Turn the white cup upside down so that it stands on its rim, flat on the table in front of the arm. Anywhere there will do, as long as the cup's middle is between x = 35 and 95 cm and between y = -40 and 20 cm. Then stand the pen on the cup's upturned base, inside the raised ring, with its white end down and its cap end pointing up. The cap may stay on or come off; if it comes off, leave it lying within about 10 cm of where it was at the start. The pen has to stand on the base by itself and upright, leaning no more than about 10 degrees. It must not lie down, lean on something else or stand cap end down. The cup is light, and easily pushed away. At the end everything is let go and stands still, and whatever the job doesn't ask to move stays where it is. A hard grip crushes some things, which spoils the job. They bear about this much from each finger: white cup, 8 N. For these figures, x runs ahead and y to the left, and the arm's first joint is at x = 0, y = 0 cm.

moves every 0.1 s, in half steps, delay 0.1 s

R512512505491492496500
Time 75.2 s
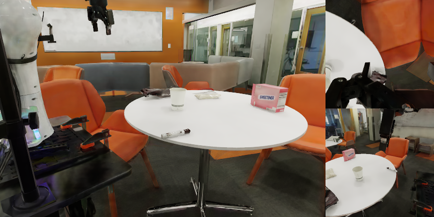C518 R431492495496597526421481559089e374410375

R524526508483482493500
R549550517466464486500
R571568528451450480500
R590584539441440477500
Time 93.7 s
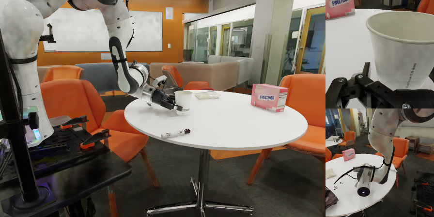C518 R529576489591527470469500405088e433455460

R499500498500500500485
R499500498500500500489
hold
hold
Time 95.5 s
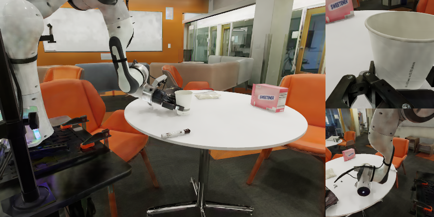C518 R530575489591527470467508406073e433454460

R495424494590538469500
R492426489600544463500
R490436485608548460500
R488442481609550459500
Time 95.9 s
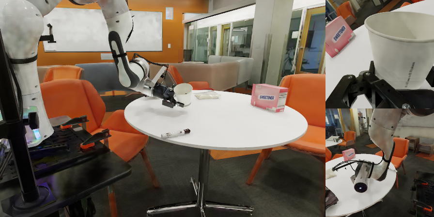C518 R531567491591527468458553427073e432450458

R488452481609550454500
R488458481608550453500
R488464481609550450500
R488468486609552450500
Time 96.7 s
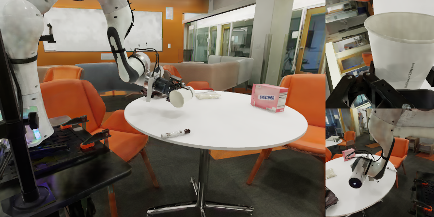C518 R531561488587528459490591541073e431447457

R493486495604552444500
R493492495602552440500
R491502496597550440500
R492512497596550441500
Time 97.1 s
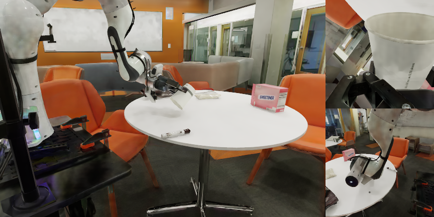C518 R531560487584529455526552581073e431447457

R493516499578544450500
R495516498562536459500
R496508500535526473500
R496502500517518485500
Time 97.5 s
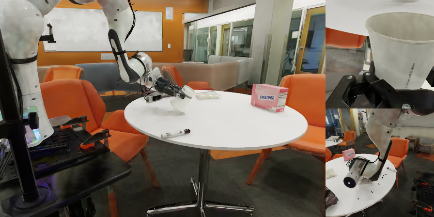C518 R531562487582530452549507587073e432450458

R496496500504512491500
R493492499498510496500
R492492497496508497500
R492492497495508498500
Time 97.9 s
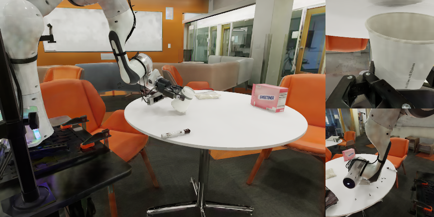C518 R531563487582529450552499585073e432451459

R493494499495506498500
R496498500
hold
hold
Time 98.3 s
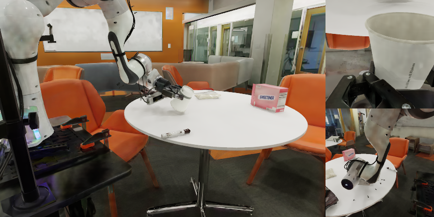C518 R530562487581527448555498584073e431452460

R504500498
hold
hold
hold
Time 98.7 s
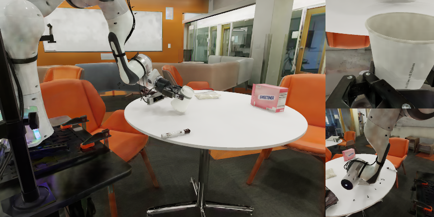C518 R531562487581527447555500584073e431453460

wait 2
R498506501
R498512501
R495522503
R492530506
R482532514
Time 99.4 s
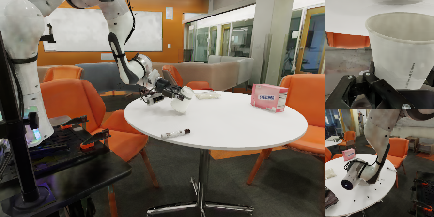C518 R530563487580527447555501584073e431453461

R476530519
R470522525
R466524527
R473522521
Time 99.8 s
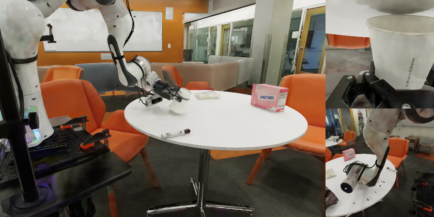C518 R527566489581527447555502584074e430455462

R475520517
R480516513
R481514512
R481512512
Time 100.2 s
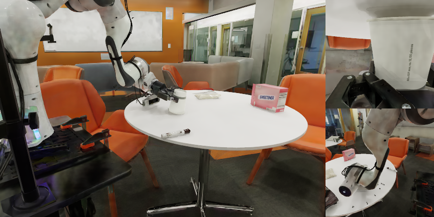C518 R524567491581527447554502584074e429456463

R481508512
R480506513
R482504509
R488504506
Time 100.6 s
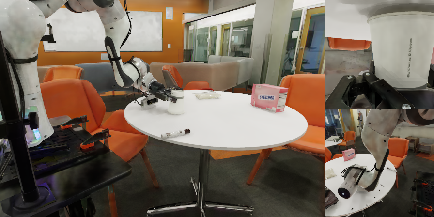C518 R522568493580528447554502584074e429456464

R493502504
R496502502
R496502502
R496502502
R496504500
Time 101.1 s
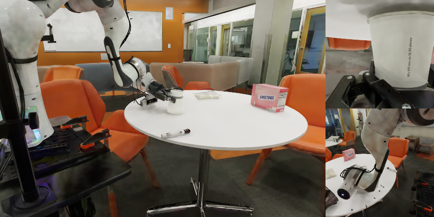C518 R521568493580528447554502584074e428456464

R496504500
hold
hold
hold
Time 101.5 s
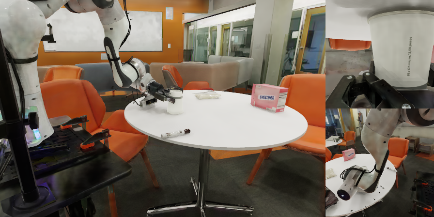C518 R521568493580527447555500584074e428457464

R502500499500500500515
R502500499500500500515
R497484504501498502512
R494470505
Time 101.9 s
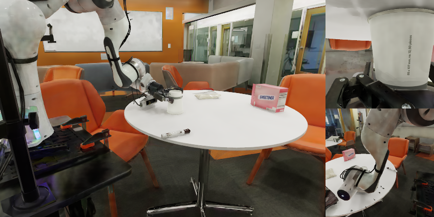C518 R521568493580527447555500584087e428457464

R485440510500498504500
R476412515499496507500
R470392507498494514500
R462382493499492523500
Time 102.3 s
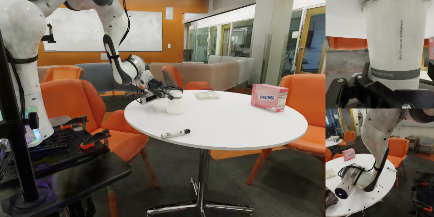C518 R520563496581528448554499584089e427453463

R466396457499484541500
R472414429500476556500
R482444388502466578500
R489460357503460593500
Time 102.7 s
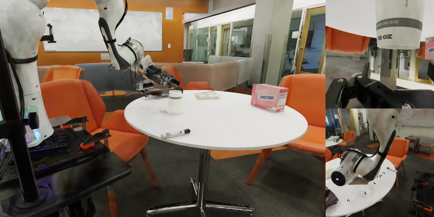C518 R519549493577544454547510588089e425435450

R487476337506454603500
R481482343509454599500
R475482382509462574500
R470490403506464564500
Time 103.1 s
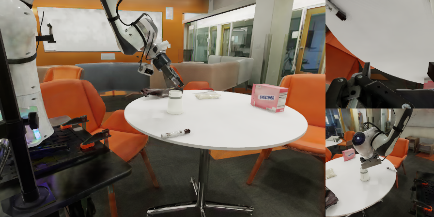C518 R522548473557575466526524594089e427421430

R466498434506468551500
R471506436505466554500
R480504440507468548500
R490506429508468554500
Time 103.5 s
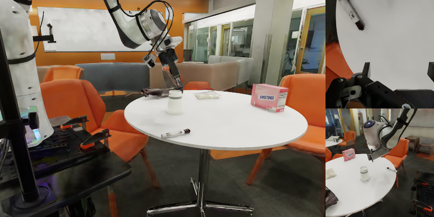C518 R520549459533591474504527596089e427416419

R493504434509470547500
R497508420508468554500
R498506436507470544500
R502518422507466557500
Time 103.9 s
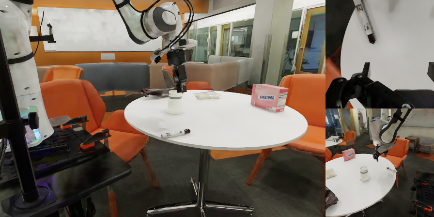C518 R519551449513597479488522597089e430417415

R504534408507462571500
R503554406508460575500
R508570412509462574500
R505574441507470557500
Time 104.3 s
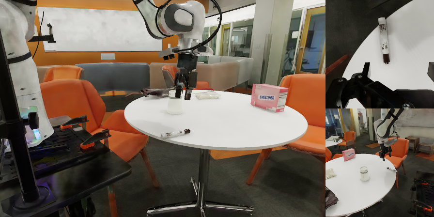C518 R517555433482597481467512594089e438421411

R501570468507478544500
R503546492507484526500
R506520503505490513500
R509500504505494504500
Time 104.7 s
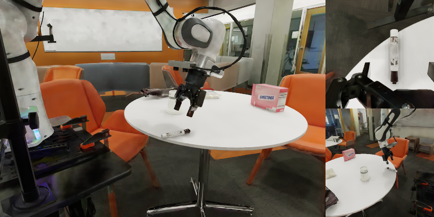C518 R516566427463591480456502590089e450430411

R508488503
R506488499
R503490496
R502492495
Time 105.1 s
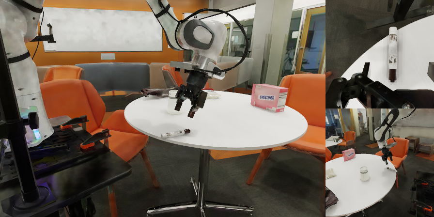C518 R517566428462591481455500589089e451432411

R500494496
R498494496
R499494498
R497494499
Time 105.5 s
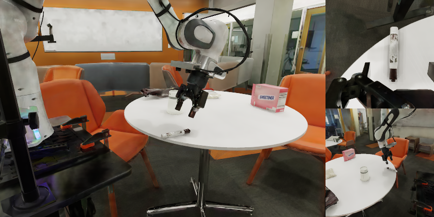C518 R517566427462591481454499589089e452432411

R497496499
R497496499
hold
hold
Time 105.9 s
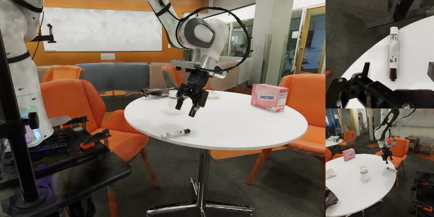C518 R518565427462591481454499589089e451432410

R496502500
R496502500
hold
hold
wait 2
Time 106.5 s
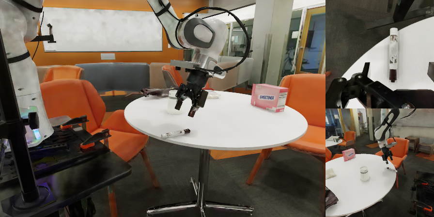C518 R517565427462591481454499589089e451431410

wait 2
R497518499500502500460
R492534497500504500460
R487554496500506500460
R487566493499506498467
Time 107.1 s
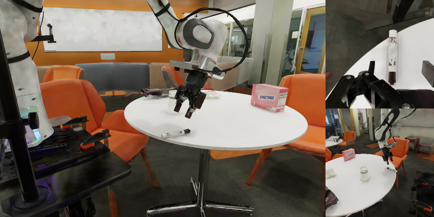C518 R515567427461590482455499589065e451432410

R492572493498508496477
R497560495498508496487
R500554496498506496500
R503546496498506496500
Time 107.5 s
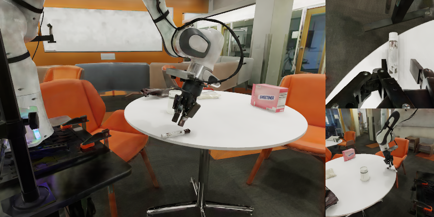C518 R512573426461590482456498590042e453433411

R504542498498506496500
R504538498498506496500
R504538498498506496500
R505534497498506496500
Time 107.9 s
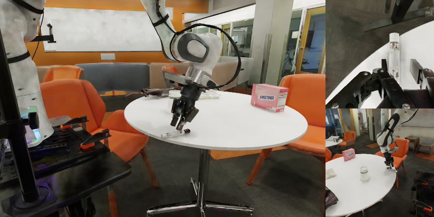C518 R511577425460590483456498590042e454434411

R505534497498506496500
R505534497498504496500
R506532499498504496500
R509528500498504496500
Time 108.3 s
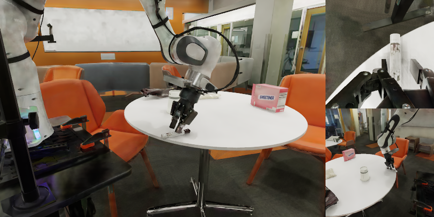C518 R510579425460590483456498590042e454435411

R511522499496504497500
R511520499496504497500
R513518500496504497500
R513518500496504497500
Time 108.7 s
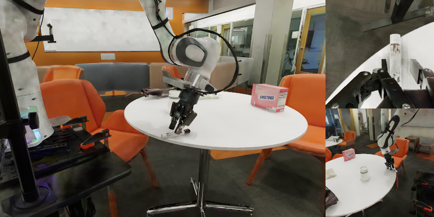C518 R509580425460590483456498590042e455435411

R513518500
R512514501
R510508502
R507502501
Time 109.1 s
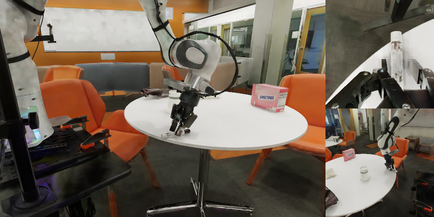C518 R510582425461590483458499591042e455437411

R506498499
R503498496
R500498496
R497498495
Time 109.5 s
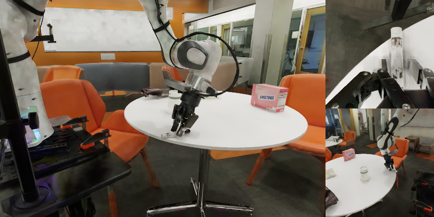C518 R511583425461591483458499591042e456437412

R495498496
R496498497
R496498497
R496498497
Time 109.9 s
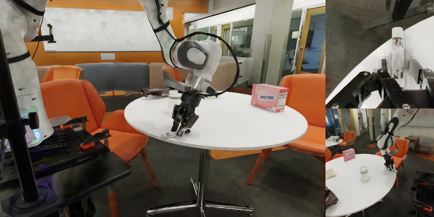C518 R512583425461591482458500591042e456437412

R495498498
R496498500
R496498500
R496498500
R496498500
R496498500
R496498500
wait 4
R500498500502500499460
R500498500502500499460
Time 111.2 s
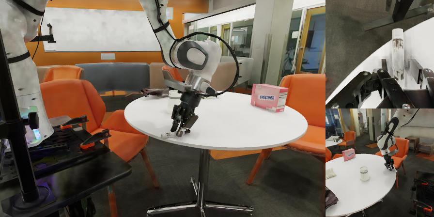C518 R511583425461590482458500591040e456437412

R500498500502500499462
R500498500502500499472
R500496500502500499481
R500496500502500499483
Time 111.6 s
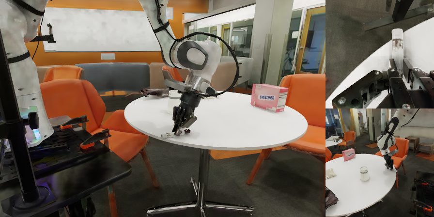C518 R511583425461590482458500591017e456437412

R500498500502500499483
R500498500502500499483
hold
hold
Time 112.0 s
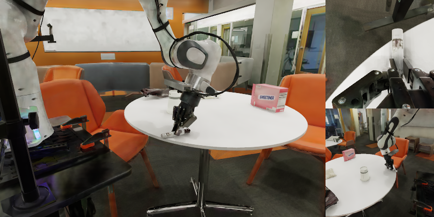C518 R511582425461590482458500591017e456437411

hold
hold
R502502504
R502502504
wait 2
